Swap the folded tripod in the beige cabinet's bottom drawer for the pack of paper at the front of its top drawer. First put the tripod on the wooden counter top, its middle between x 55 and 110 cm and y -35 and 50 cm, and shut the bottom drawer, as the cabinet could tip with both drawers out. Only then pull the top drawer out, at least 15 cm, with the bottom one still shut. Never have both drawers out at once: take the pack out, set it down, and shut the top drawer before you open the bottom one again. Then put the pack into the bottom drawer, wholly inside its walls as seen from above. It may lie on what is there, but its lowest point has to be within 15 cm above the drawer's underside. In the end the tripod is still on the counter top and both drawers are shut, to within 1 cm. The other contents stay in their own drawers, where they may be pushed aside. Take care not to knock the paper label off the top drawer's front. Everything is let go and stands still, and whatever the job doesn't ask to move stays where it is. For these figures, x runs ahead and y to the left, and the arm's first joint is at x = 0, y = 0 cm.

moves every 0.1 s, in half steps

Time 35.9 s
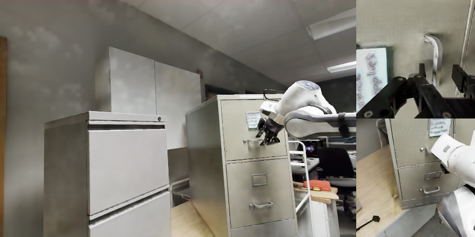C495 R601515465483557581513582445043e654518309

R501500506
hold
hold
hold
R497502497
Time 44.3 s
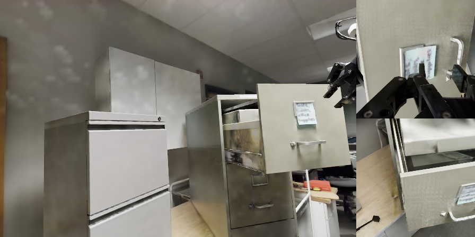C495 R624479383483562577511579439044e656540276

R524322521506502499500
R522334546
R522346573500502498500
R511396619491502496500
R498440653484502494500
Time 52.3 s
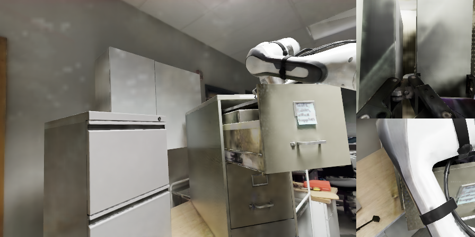C495 R617501419533594501519494402055e618502329

R462406503507496463490
R465380507512498456490
R470358511515498451490
R475346514516496449490
R480346509516494449490
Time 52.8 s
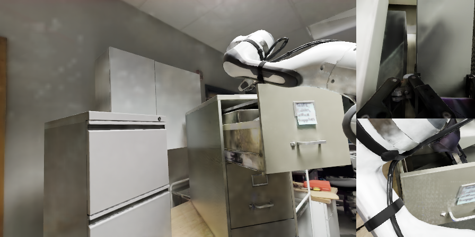C495 R612486419557581508519496402055e607502334

R482350502514494449490
R492354492515494453490
R500354484516492457490
R510356473520492464490
R516356465523492470490
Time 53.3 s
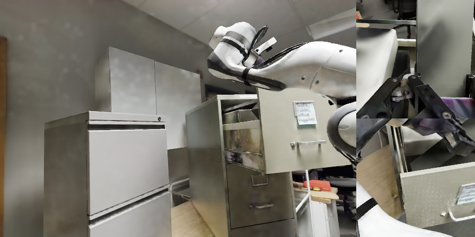C495 R610461417579558520523502403055e598503337

R517362459531496476490
R514366455540502478490
R503386460545510483490
R492402467548516484490
R482422476551522488490
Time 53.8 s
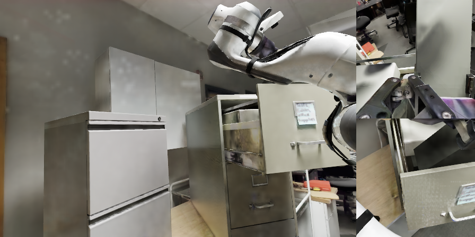C495 R611443407585544528519524405055e598502334

R474434478551526490490
R466444479551530490490
R460450479551532488490
R448458480550534486490
R438466482548534486490
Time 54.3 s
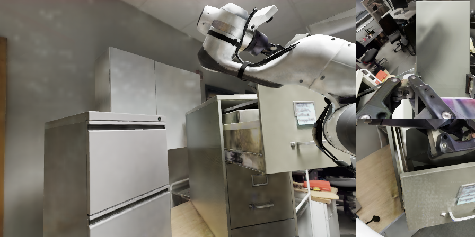C495 R604438400591533523504550414055e593503334

R428472485550532486490
R422476486552530485490
R421476490555522489490
R424474492557514490490
R430470501558504494490
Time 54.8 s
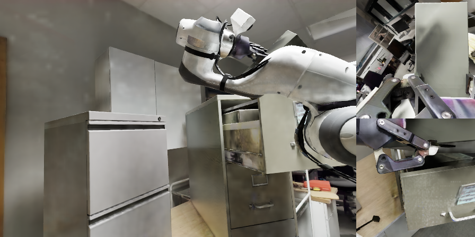C495 R590438396596523518495574433055e585505336

R438466507559498496490
R448462525557488498490
R457458542554480501490
R465452560551472500490
R471452575548464501490
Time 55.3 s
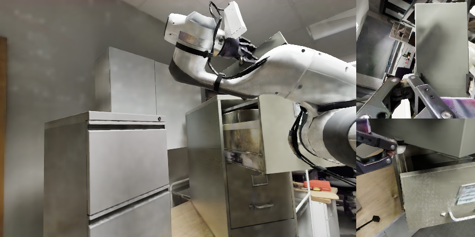C495 R580436397593519531496590457055e583505335

R476452580546462501490
R481452581546460501490
R485454582544458502490
R486456588543456500490
R495460598539454499490
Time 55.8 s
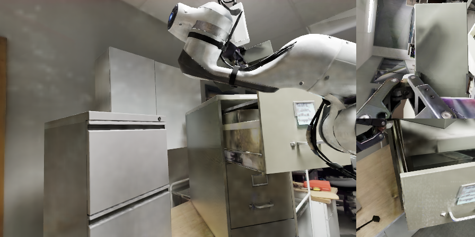C495 R573433411579514560498598481055e595503330

R502464609537454499490
R510470607533458498490
R513472602531460499490
R513472579524470498490
R512472557520478497490
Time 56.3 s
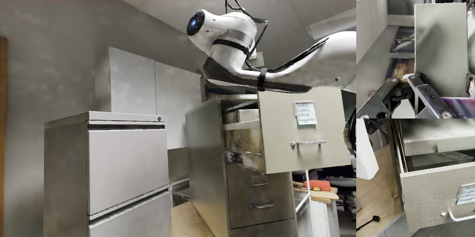C495 R572432426562506578498600494055e610501326

R510470534516488496490
R509464520514494497490
R508460515512496497490
R508456515512498499490
R510454514510498500490
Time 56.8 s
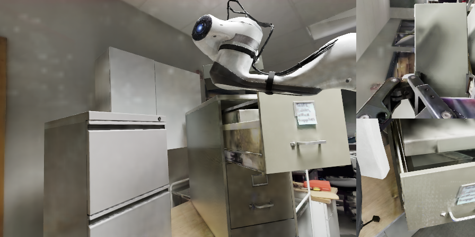C495 R572434429557504582499600496055e616502324

R510454514510500500490
R511456512510502500490
R510462508508504498490
R505472505506504499490
R499484502
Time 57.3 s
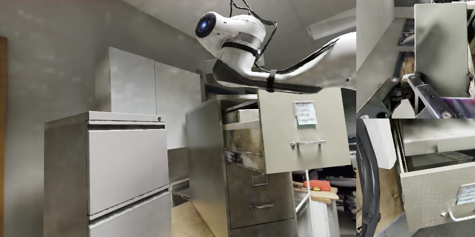C495 R574429430557501582498600500055e615502324

R495494503
R492500502
R494502501
hold
R503500497
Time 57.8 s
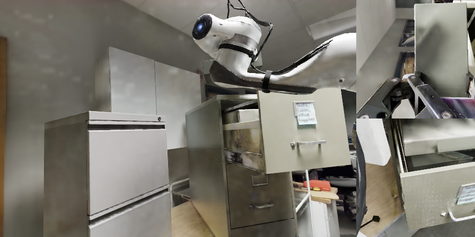C495 R573429431557500582499600501055e613502325

R507498494
R507500494
R505500495
R503502495
R501504496
R501504496
R496508517502500500490
R493512541504502501490
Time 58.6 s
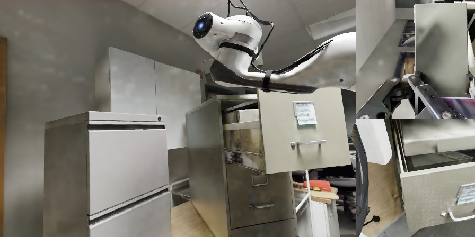C495 R573428431558500582500600500055e613502326

R486522584506502501490
R477532623509502502490
R473550642507502504490
R474562644505502505490
R479564606502500508490
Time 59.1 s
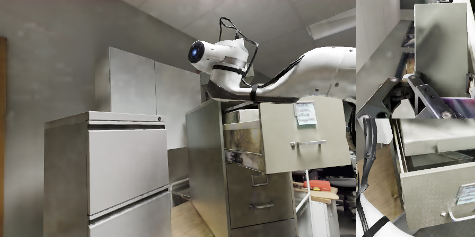C495 R571434449559496581503600503055e608501330

R486558567502500508490
R491550531502498510490
R497548511502496510490
R501548504502496510490
R506548501502496510490
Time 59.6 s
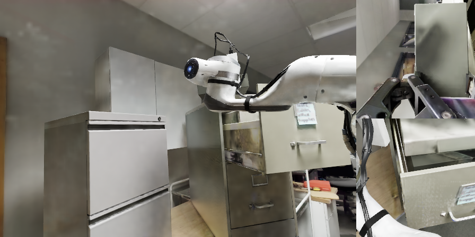C495 R568444458560496580503600503055e606502332

R510540498502498510490
R512530497502498510490
R510526498499498506490
R509524496
R507522496
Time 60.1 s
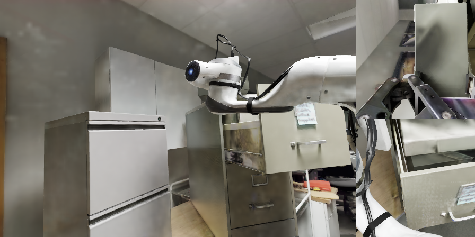C495 R568446458559496581501600504055e608501331

R507522496
R507520496
R507520496
R507520496
R507518496
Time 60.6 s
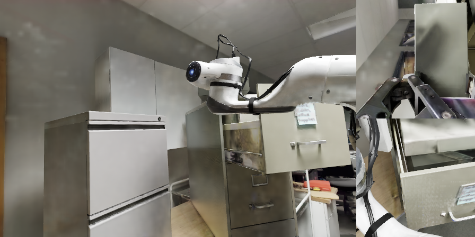C495 R569447458558496581499600505055e609501331

R505516497
R506516499
R504514499
R502512500
R502512500
R502512500
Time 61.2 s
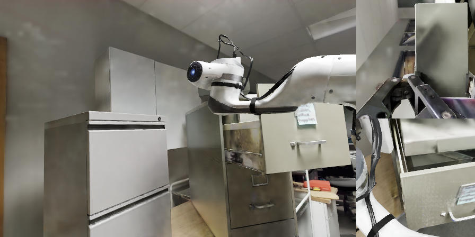C495 R569447457558496581499600505055e610501330

R502512500496502499532
R502512500496502499532
R502512500496502499532
R499510504498500500525
R493508506498498500516
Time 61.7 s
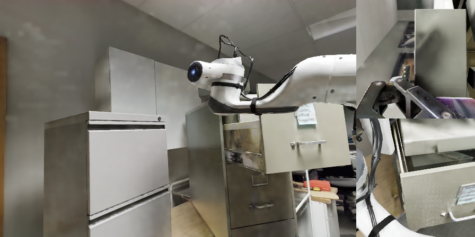C495 R570448457559497580500600504084e610501330

R491506506500498502507
R491504506
R493502506
R495502505
R495502505
R495502505
R495502505
R495500505
